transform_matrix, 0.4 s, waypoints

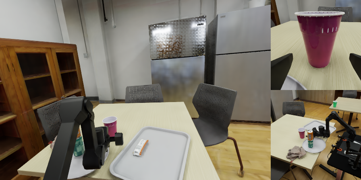R 488 142 64, 95 28 -14, 28 -96 -1, 86. Camera -96 -251 479, 92 32 -24, 30 -95 -10
matrix: 0.135 0.281 0.950 0.488 0.031 -0.960 0.280 0.142 0.990 -0.009 -0.138 0.064; gripper: 0.086

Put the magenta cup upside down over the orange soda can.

matrix: 0.065 0.283 0.957 0.557 0.011 -0.959 0.282 0.163 0.998 -0.008 -0.065 0.059
